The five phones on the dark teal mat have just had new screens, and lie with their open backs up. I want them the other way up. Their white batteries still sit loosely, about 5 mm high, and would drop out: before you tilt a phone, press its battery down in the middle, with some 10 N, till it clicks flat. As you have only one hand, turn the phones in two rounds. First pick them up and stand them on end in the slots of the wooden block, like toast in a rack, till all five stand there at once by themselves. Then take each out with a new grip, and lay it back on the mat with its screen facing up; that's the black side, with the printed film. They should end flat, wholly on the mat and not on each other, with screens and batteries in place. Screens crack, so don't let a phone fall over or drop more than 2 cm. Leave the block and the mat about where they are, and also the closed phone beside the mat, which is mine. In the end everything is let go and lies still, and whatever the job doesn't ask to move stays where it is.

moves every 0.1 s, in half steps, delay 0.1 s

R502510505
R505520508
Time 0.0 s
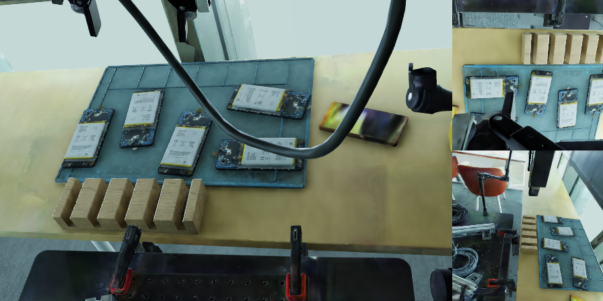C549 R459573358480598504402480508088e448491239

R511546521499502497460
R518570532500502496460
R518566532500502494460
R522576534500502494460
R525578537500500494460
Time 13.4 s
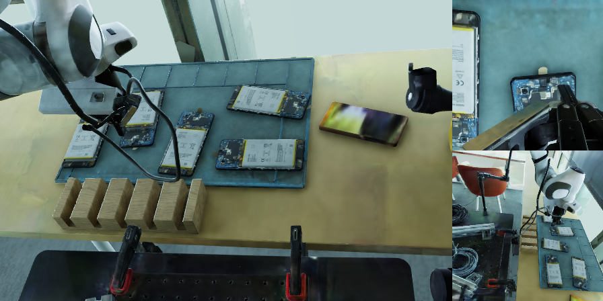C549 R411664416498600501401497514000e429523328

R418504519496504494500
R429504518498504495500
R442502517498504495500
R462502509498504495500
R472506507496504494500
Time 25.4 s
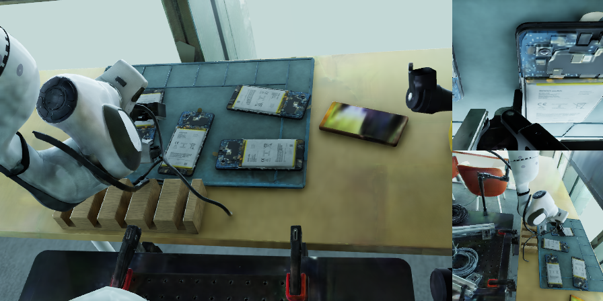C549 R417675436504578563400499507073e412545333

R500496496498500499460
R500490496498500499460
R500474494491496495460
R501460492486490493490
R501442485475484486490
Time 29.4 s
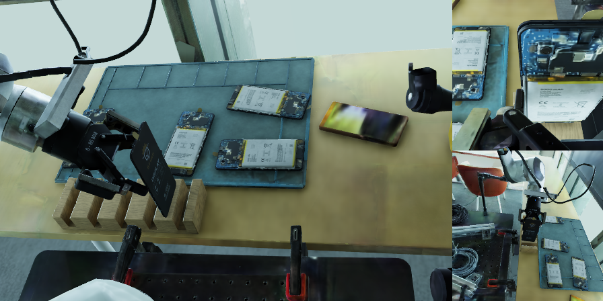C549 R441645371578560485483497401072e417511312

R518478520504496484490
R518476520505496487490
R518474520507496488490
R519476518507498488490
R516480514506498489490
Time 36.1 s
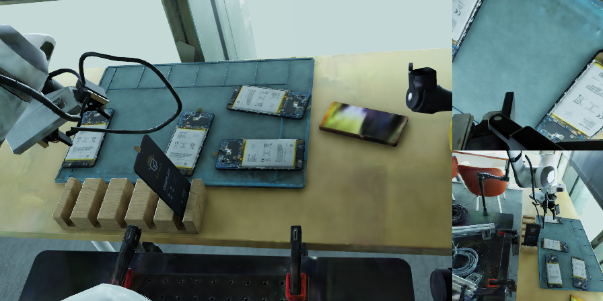C549 R399659414519594528408527471089e415519318

R459536557539534527500
R464536557539534527500
R466536556539534527500
R472534553540532525500
R479524544532524518500
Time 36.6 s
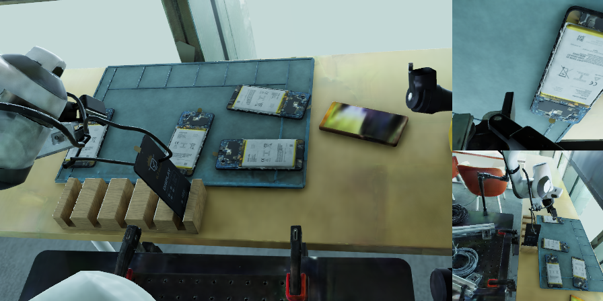C549 R393664421510589544401514493089e406527319

R483520539529520513500
R486516537527518512500
R490512537526516512500
R492510533522512508500
R494510532519510507500
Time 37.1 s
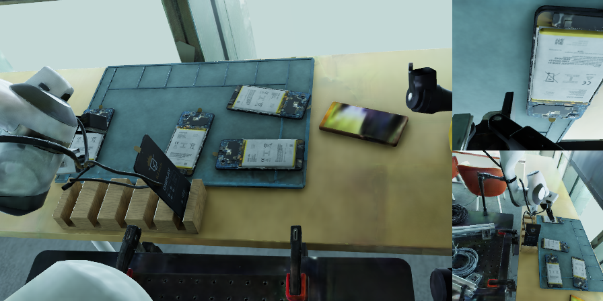C549 R390670424507584554400504507089e395538317

R495508530518508504500
R496502528516504504500
R497498526513502500500
R495498524511502500500
R495492524509502499500
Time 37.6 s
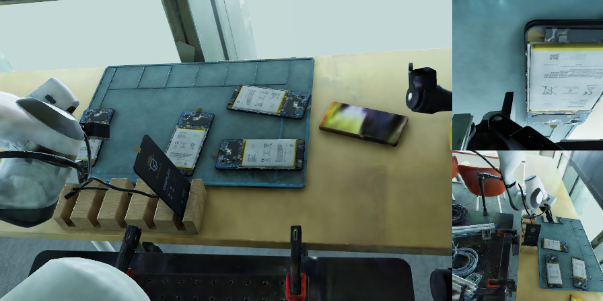C549 R390673425506581558401500511089e391544316

R496490522509500499500
R497488520509500499500
R499488519509500499500
R499486519509500499500
R499486519509500499500
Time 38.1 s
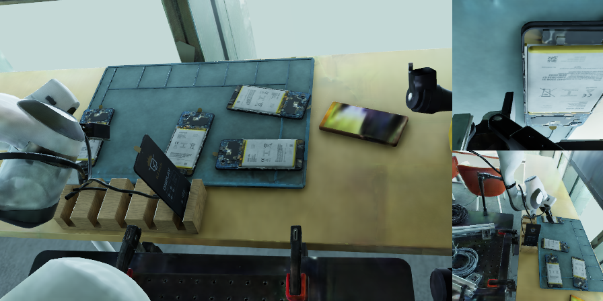C549 R389674426506581558401499511089e391545316

R498490516507500498500
R498494510
R499498504
hold
hold
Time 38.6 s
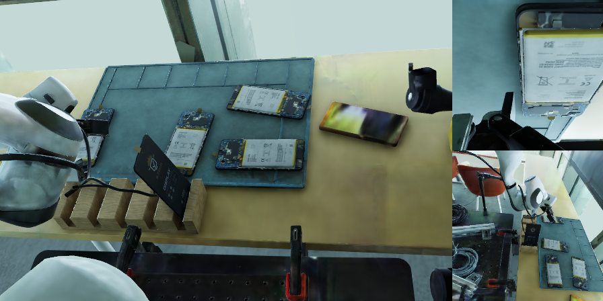C549 R389672428507579561401500511089e389547315

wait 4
R500506500
R502512501
R502518501
R501518503
R499516504
R497510503
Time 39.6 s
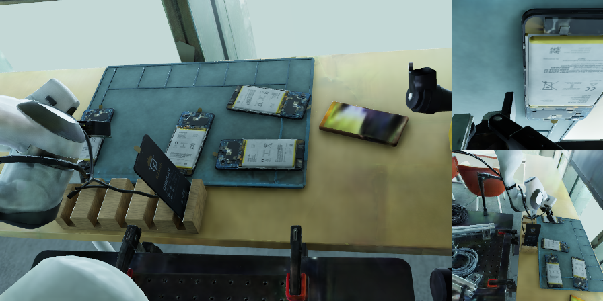C549 R390674428507579561401500511089e389548315

R497508503
R497506503
R497504503
R497504501
R497504501
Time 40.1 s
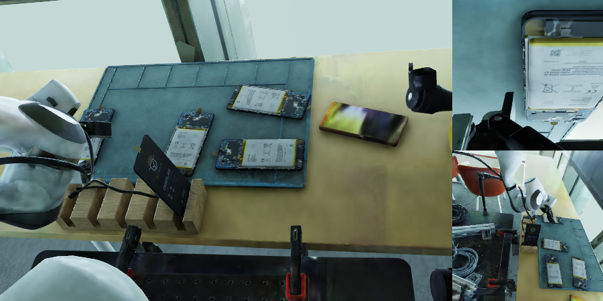C549 R390674428507579561401500511089e389549315

R498504499
hold
hold
hold
hold
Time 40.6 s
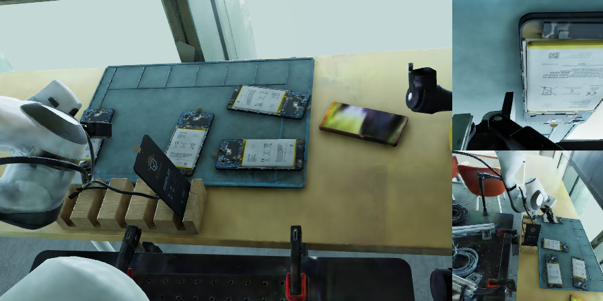C549 R389675428506579561401499511089e389549316

hold
R501498498501500498460
R501498498501500498460
R501498498501500498460
R499500497501500498460
R499496497499498497460
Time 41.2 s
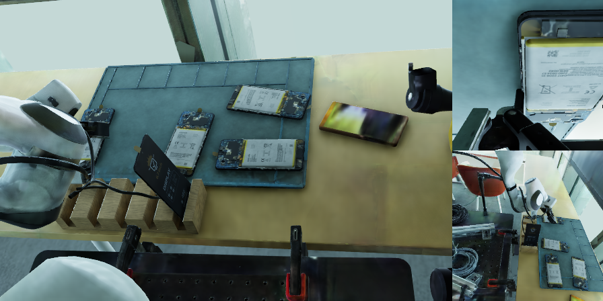C549 R389675428506579561401499511072e389549316

R499490497499498497460
R500476496493494495460
R500462494488490491490
R504446489478484485490
R508430484469478480490
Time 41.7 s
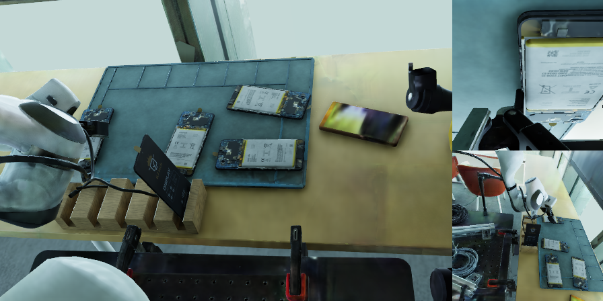C549 R389674428507579560400502509072e391547316

R515418478462474475490
R518408475460470475490
R523406466459468474490
R526410459459466474490
R532416448459464472490
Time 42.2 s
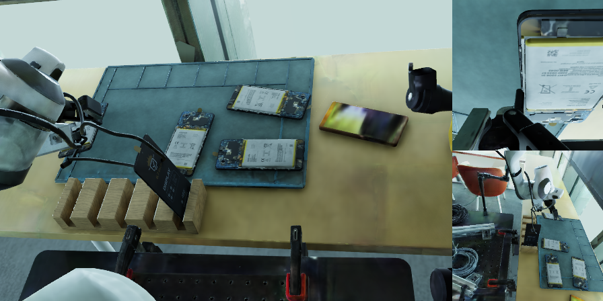C549 R391665425511590543402516493072e404531320

R537420441460464470490
R542426434460464470490
R546428429460464470490
R551432425462464469490
R557434423462464469490
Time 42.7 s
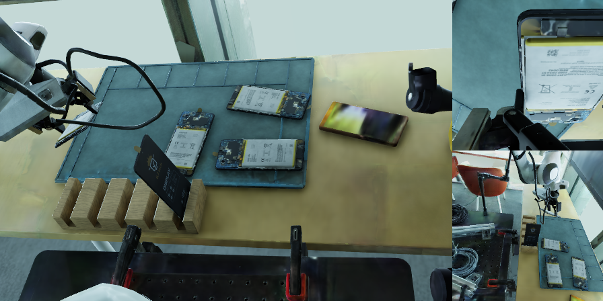C549 R395655417520595523409527468072e416519319

R562436421462464469490
R564438419462466469490
R566442420463466467490
R568444421463466467490
R569448423465464468490
